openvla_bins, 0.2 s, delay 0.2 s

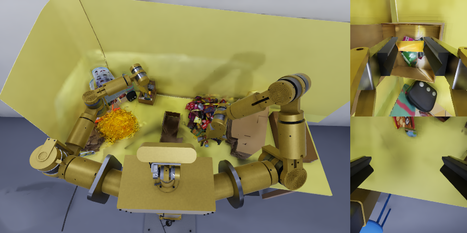R 205 167 1138, -2 53 85, 100 -7 6, 90. L -182 -166 1366, 6 23 97, -20 96 -21, 36. Camera 1198, 1 -49 -87

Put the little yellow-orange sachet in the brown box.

128 128 128 128 128 128 254 129 128 136 128 128 128 82
